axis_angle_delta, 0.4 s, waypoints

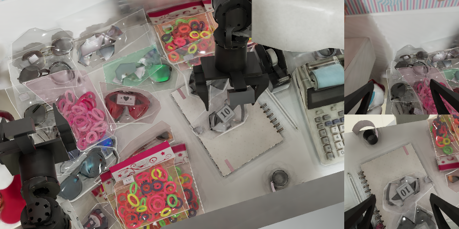R 392 -111 82, -54 9 -84, 17 99 0, 87. L 452 254 145, 94 1 -34, -1 -100 -4, 89. Camera 163 75 982, 25 -8 -96, -29 -96 0

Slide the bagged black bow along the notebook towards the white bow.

right position: 2.3 -0.4 2.2; rotation: -0.13 -0.20 -0.97 15.9; gripper: 8.8
left position: 0.1 -0.2 0.1
